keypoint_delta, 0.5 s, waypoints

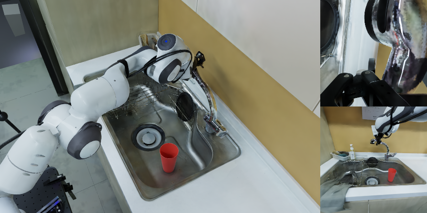R 177 833 949, 43 78 44, 64 -62 47, 58. Camera 1059, 1 75 66, 100 -1 0

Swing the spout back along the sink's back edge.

R498499498491508497513484508
